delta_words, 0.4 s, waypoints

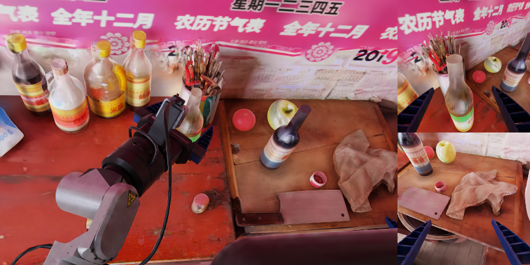R 598 731 298, -40 57 72, 89 4 46, 102. L 78 629 440, 54 26 80, 83 0 -56, 95. Camera 825, 13 83 54, 99 -16 0

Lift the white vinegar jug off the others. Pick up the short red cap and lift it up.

L left 11 up 5 near 12 tipaway 0 open 1
